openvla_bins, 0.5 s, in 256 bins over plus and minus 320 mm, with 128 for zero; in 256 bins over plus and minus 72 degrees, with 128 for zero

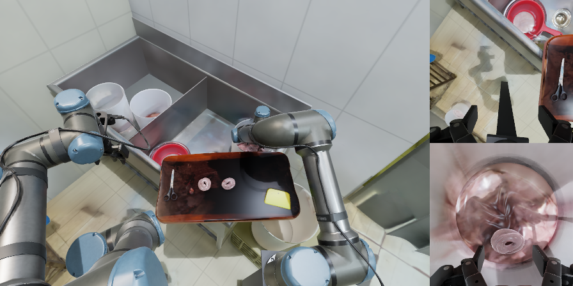R 241 21 1448, -4 60 80, -82 -47 32, 73. L -374 71 840, -2 56 83, 100 -2 4, 88. Camera 939, 2 -56 -83

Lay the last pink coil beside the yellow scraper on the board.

128 136 140 128 128 128 213 128 128 128 128 128 128 255
